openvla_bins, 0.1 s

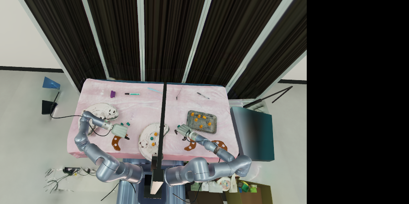R 209 271 1359, -31 71 63, -69 -62 36, 53, tips -23 86 128, -37 133 141, -40 79 98, -51 82 79, -68 78 74. L -236 257 1306, -3 51 86, 94 31 -16, 99, tips -8 64 138, 3 154 140, 15 78 86, 28 81 72, 46 79 68. Camera 1382, 3 -51 -86

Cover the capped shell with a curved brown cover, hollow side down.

140 130 128 128 134 140 142 128 128 128 128 128 128 128 128 128 128 128 128 128 128 128 128 128 128 128 128 128 255 128 128 128 128 128 128 128 128 128 128 128 128 128 128 128
